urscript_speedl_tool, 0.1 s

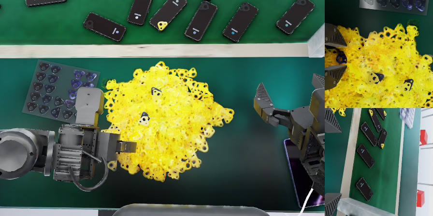R 231 731 216, -13 58 80, 99 0 17, 108. L -139 840 85, 14 99 10, 98 -13 -13, 38. Camera 870, -4 98 21, 100 4 0

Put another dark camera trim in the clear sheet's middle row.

speedl(in_tool([0.000, 0.000, 0.000, 0.00, 0.00, 0.00]), a=5) # right
rq_move(0) # right
speedl(in_tool([0.007, 0.008, 0.011, -0.09, 0.04, -0.02]), a=5) # left
rq_move(163) # left
